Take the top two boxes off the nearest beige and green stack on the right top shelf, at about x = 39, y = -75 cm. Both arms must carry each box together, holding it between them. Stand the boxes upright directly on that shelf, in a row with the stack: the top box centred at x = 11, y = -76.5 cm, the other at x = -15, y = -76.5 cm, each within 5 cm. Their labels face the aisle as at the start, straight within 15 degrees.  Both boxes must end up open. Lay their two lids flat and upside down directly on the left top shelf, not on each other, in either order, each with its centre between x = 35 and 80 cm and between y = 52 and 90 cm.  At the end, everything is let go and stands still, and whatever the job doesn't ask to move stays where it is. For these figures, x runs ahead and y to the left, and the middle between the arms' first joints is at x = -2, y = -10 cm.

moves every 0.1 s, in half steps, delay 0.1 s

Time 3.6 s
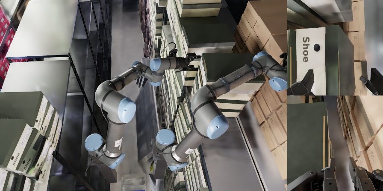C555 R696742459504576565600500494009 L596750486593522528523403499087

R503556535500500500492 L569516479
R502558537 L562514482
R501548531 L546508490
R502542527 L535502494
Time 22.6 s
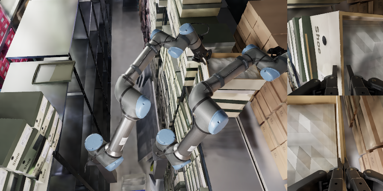C555 R689749467503587550600500494003 L608751484556583496582444495016

R501492496 L501492496
hold
hold
L501496498
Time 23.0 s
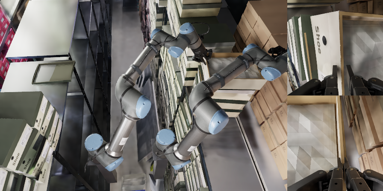C555 R690748467503587550600500494003 L608751484556583496583444495016

L501496498
L500496500
L500496500
hold
R499498482 L499498482
R498498466 L499500464
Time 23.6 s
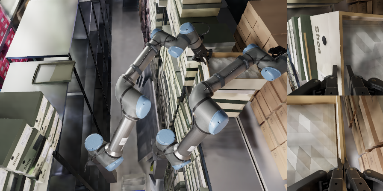C555 R690748466503587550600500494003 L608750483556583496582444495016

R495500424 L497500422
R494500395 L494498392
R492500368 L493498364
R494498367 L493496361
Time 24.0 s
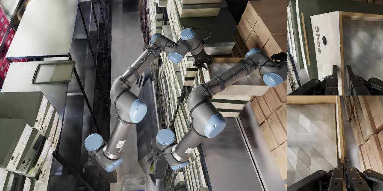C555 R689748449503587550600500494003 L607750466556583496582444495016

R493502364 L494500360
R495502365500498500497 L496500361500498500490
R499508373 L500506372
R501512383 L501510380
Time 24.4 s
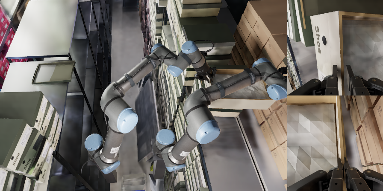C555 R688748424503587550600500495003 L607751440556583496583444496016

R504530402 L504530402
R503548417 L504546415
R502582451 L503580450
R501604473 L501604473
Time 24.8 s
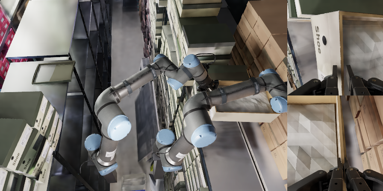C555 R689757408503587550600500495003 L607759424556583496583444496016

R499626494 L499626494
R500630497 L500630497
R499634502 L500634500
R499634502 L502638501
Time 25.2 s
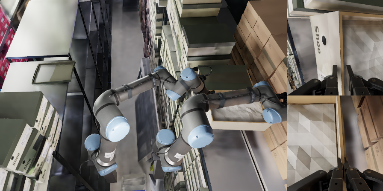C555 R689783407503587550600499495003 L607785424556582496582443495016

R499634502 L500638503
R499638502 L500638500
R499638502 L500638500
R499638502 L500638500
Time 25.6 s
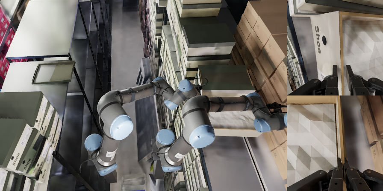C555 R689805407503587550600499495003 L607807424556582496582443495016

R498632503 L499632502
R498626503 L499626502
R499608504 L500608503
R498594506 L499592504
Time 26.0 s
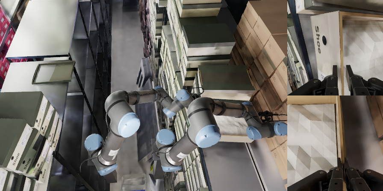C555 R689829408503587550600499495003 L607831424556583496582444496015

R498574506 L499572504
R496564505 L498562503
R498546503 L500546503
R496538505 L499536502
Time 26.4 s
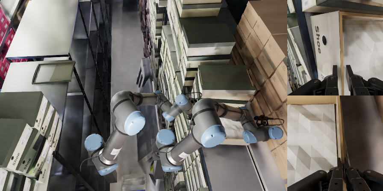C555 R689838408503587550600499495003 L607841425556583496582444496015

R498524503 L499522502
R498518503 L499516502
R498510503 L499508502
R498508503 L499506502
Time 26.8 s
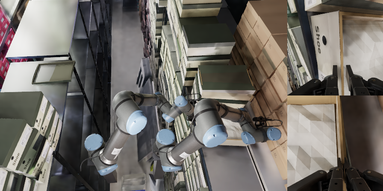C555 R689841408503587550600499495003 L607844425556583496582444496015

R498506503
R497506500
R497506500
R497504500
hold
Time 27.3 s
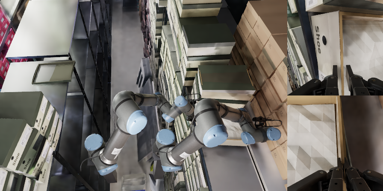C555 R689841409503587550600500495003 L607844425556583496583444496015

hold
R499502502499500502537 L500500500500500500540
R499502502499500502537 L500500500500500500540
R500498500500500500536 L498496499500500500540
R501494498500500500524 L497494500500500500540
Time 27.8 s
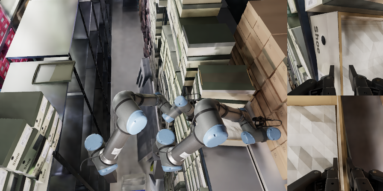C555 R689842409503587550600500495034 L607843425557582496582443495044

R499476492500500500512 L490480500500500500540
R499462484 L482468501500500500537
R501440478 L470440503500500497524
R503432477501502498500 L465424503500498493512
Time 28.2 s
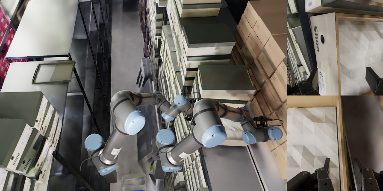C555 R689836407502587550600501495040 L605838425557582496582443495087

R503418490503504500500 L461394505503498482500
R504414501504506501500 L460378510505496474500
R506406525506506499500 L464358521509494464500
R508402539508504499500 L470356530511492463500
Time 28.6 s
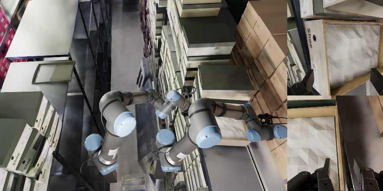C555 R689821406504586552600501492040 L598816427569572500572431495087

R509396557508502499500 L474360548514492463500
R509390564510500500500 L475364562514492463500
R507384573511500498500 L480380585514488465500
R507380576511500498500 L484392601513486467500
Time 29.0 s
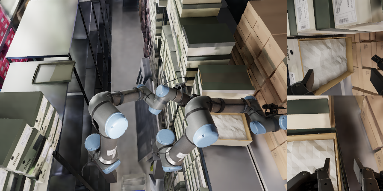C555 R691802418504582557600501491040 L594790438584553510554416492087

R507382576511500498500 L491420624509482472500
R509384574510500497500 L495440635508482473500
R509392577510500497500 L502472645503480477500
R508396582508500499500 L506488648499482479500
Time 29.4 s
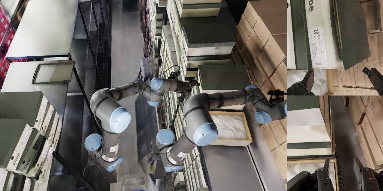C555 R693779434505578563600500491040 L593777465591534524537407493087

R508416594506498499500 L516508631493486480500
R510436606504496498500 L522514610493490477500
R509466590 L523516565492494481500
R506480568500496500500 L518510536494496485500
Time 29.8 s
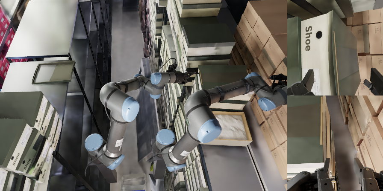C555 R694768451505576565600499493040 L597778483593523528525403498087

R503496532 L508506509496500495500
R500498513 L505506504
hold
hold
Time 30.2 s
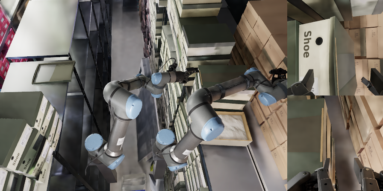C555 R694767453504576565600500494040 L598779483594522528523403499087

hold
hold
R500510507500500500461 L513506503
R501520516500500500461 L527508501
R501534531500500500462 L547514498
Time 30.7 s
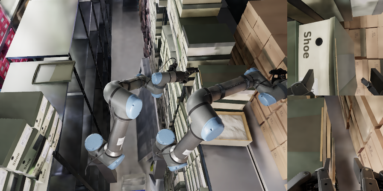C555 R694769454504576565600500494023 L600779484593522528523403499087

R502546540500500500477 L557518498
R502554547500500500492 L550514498
R502554547 L537506498
R502550544 L518490499
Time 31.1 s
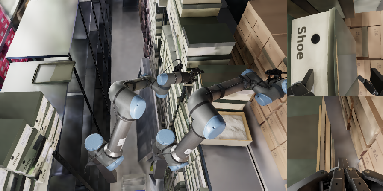C555 R695777462504576565600500494001 L608781483593522528523403499087

R501548541 L513480500
R501534528 L506466499
R499520517 L502454497
R501506506 L502450497
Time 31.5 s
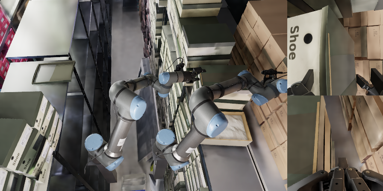C555 R695784467504576565600500494001 L610776484593522528523403499087

R499504504 L501452498
L504454498
L502456497
L510466497
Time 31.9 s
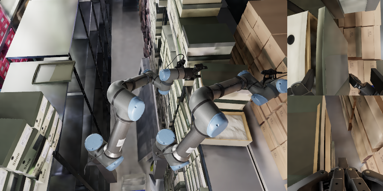C555 R695784467504576565600500494001 L610768484593522528523403499087

L514472495
L525484497
L535494497
L534500498
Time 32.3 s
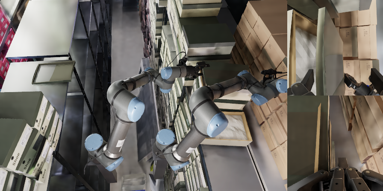C555 R695784467504576565600500494001 L614765483593522528523403499087

L527500498
L514502498
L508502499
hold
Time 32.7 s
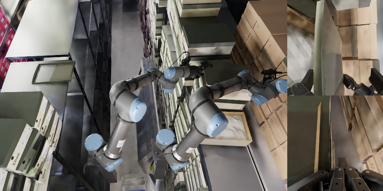C555 R695784468504576564600500494001 L617765483593522528523403499087

hold
hold
R500490493 L501502498500500500460
R500482487 L500502500500500500460
R499462469 L500500500500500500460
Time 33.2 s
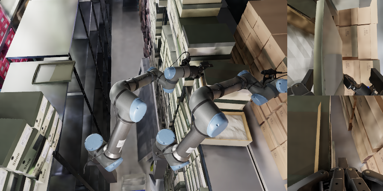C555 R695784467504577564600500494001 L618765483593522528523403499071

R498444453 L500500500500500500460
R495434421 L500500500500500500460
R495436398 L500500500500500500460
R491440377 L500500500500500500463
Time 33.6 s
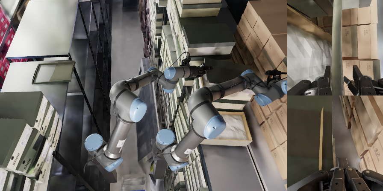C555 R694774454504577564600500494001 L618765483593522528523403499037

R491442373 L500500500500500500463
R492454398 L498492499499500494463
R496466429 L497486500498500489490
R497482468 L497464500497500478490
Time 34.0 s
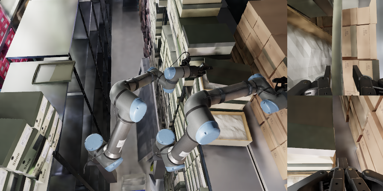C555 R693767436504576564600500494001 L617763483594519528520402499037

R499488484 L497450500499500472490
R498494499 L498418496499500472490
R498494499 L500402493499500479490
R498494499 L502388491499500484490
